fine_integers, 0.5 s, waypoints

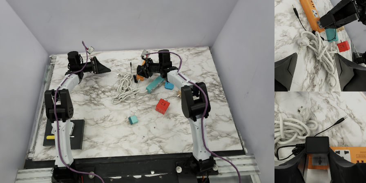R 561 -61 66, 38 85 -37, 91 -41 -1, 35. L 569 135 90, 24 -96 -11, -55 -23 80, 75. Camera -3 -21 889, 45 -1 -89, -6 -100 -1
56132,-6115,6617,-18419,-11782,-12482,3482,56861,13537,8987,16961,-3333,6595,7451

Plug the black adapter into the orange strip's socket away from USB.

56239,-6445,7001,-18646,-11704,-12645,0,56801,13527,9033,17022,-3251,6579,7468
